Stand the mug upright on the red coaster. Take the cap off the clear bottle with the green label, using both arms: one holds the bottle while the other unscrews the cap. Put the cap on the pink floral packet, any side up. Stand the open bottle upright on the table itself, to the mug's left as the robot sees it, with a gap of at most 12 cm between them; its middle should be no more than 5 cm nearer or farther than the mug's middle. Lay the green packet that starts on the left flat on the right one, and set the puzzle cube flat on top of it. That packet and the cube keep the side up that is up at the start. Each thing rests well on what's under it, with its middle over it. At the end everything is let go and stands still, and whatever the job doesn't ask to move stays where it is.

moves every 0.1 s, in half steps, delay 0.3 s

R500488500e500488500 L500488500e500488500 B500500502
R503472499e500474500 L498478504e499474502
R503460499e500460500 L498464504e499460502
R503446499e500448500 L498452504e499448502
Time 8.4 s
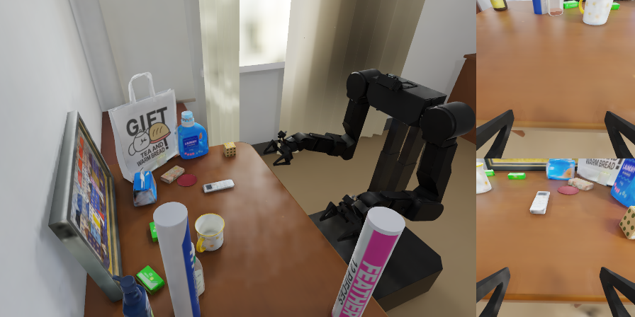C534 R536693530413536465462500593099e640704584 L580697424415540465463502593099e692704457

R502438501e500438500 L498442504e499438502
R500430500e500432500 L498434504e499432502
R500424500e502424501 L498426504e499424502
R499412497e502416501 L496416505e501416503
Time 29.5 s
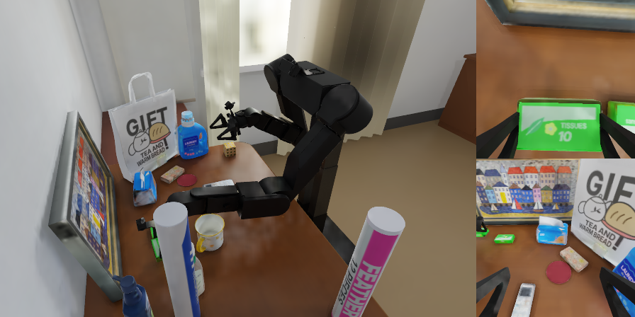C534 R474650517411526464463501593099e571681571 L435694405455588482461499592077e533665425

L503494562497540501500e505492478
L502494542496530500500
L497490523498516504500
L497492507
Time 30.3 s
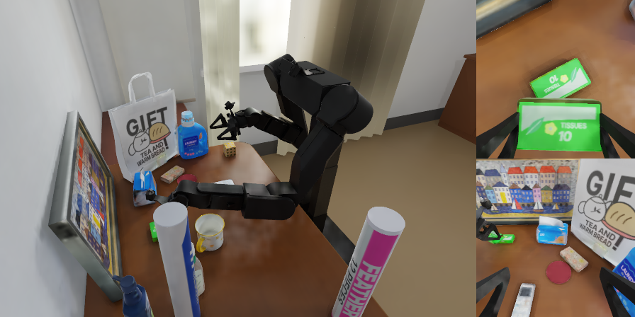C534 R474650517411526464463501593099e571681571 L435693429451587507512499599077e537666422

L499496502
hold
hold
L481504503
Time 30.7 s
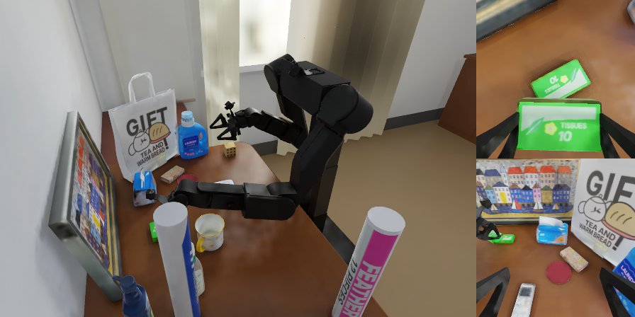C534 R474650517411526464463501593099e571681571 L435692429450586506512500599077e536666421

L465512507
L455520510
L455526516
L463530526502500494500
L475534524502500494500
L488530519
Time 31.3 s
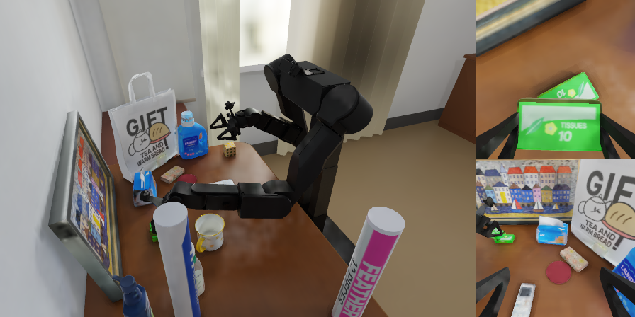C534 R474650517411526464463501593099e571681571 L429693427448585505511501599077e532663421

L498524514
L498514514
L496510516e492490499
L498510516e492490499
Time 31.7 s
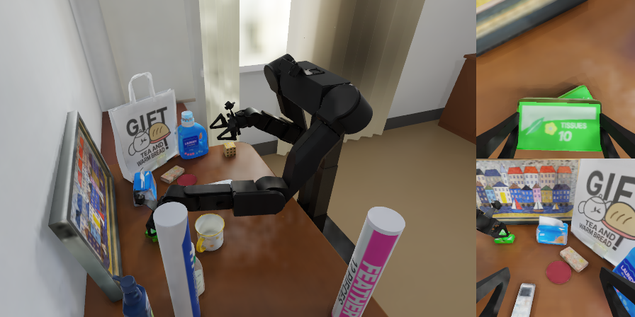C534 R474650517411526464463501593099e571681571 L425698428449586506511500599077e528660422

L499506508
L499502497
L498502495
L498502495
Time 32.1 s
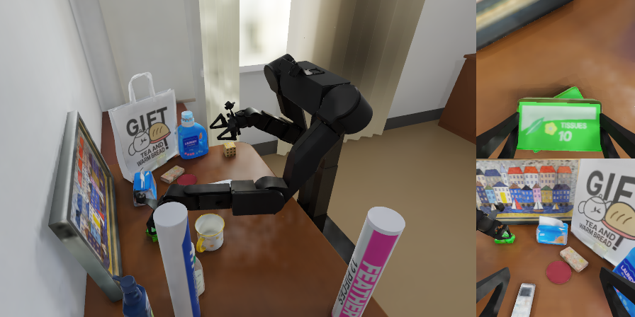C534 R474650517411526464463501593099e571681571 L424699432449586507513499599077e527659422

hold
hold
hold
hold
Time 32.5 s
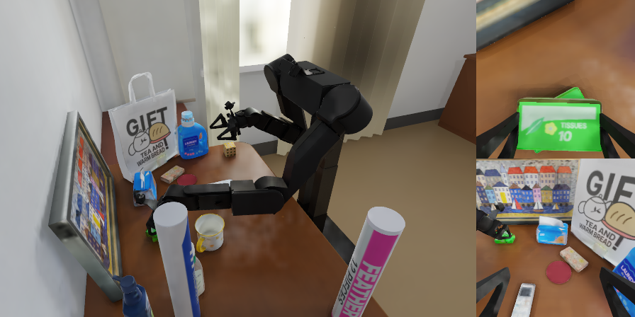C534 R474650517411526464463501593099e571681571 L424700431450586507513499599077e527659422

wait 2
R503512519505486498485 L499498502500500500523
R506524537510472496485 L499498502500500500523
R506546580526460495492 L502498501500500500514
R510556593527448492500
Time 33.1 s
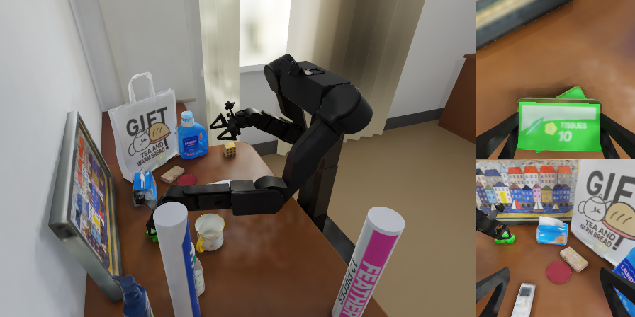C534 R475650516412526461460502592095e570678576 L424700431450586506512500599081e527658422

R502572611538446492500 L513474501
R500574610534448490500 L524454499
R498576611532448489500e442336604 L543420490499498513500
R495576612531450487500 L566410475499494519500
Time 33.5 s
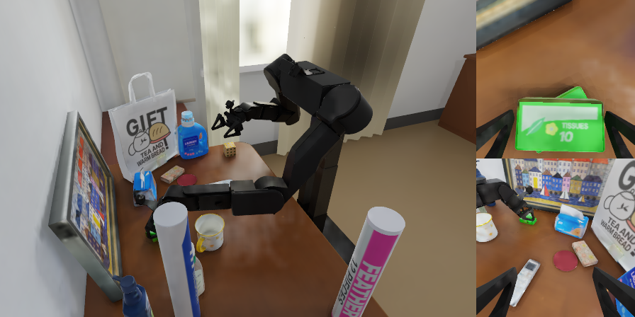C534 R479656527432533434429496571083e564658611 L425700431451587506512500599098e528659422

R490572615531452489500 L581406466497490529500
R494570612529450488500 L583404467496488535500
R492568611529450488500 L586400470496488535500e596536472
R492566611528450490500 L589402467495488535500e592526470
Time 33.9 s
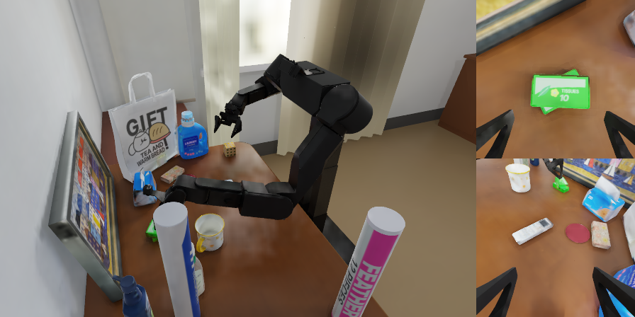C534 R483669544468550419405490531083e551626633 L434687429446584503509502600098e537665420

R489554591523454492500 L586406470493492534500
R491544570519460490500 L581414475494492530500
R498536542514474493500 L563434482495494522500
R502532522509486495500 L547448485495494517500
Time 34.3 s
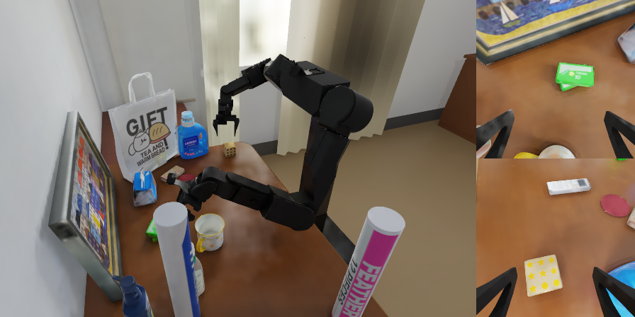C534 R485682564506565424401494487083e534612636 L450670422429571495498505600098e553672416

R507534499503494499500 L527472492498496510500
R508532481 L516492498
R503518482 L509498499e510494487
R505508489 L509500499e508494486
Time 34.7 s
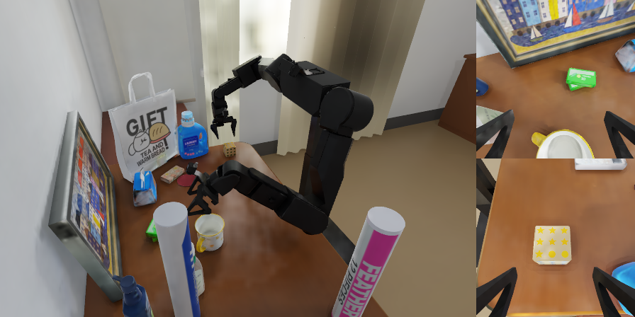C534 R486689571523571433405500468083e523609634 L460659418421560490492507599098e563675414

L508498501
L506496507
L505498504
L504502502
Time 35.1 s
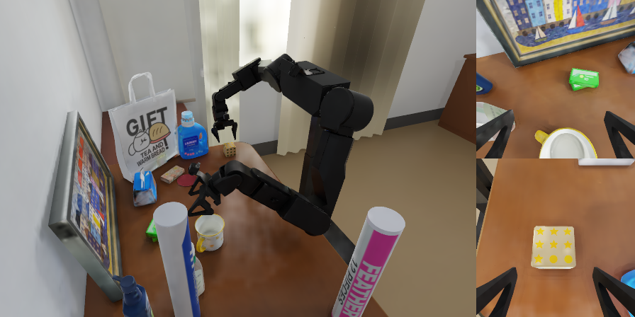C534 R487692570523571433405500468083e523612634 L461658416420559488491507599098e564674413

L504502500
L502502501
hold
hold
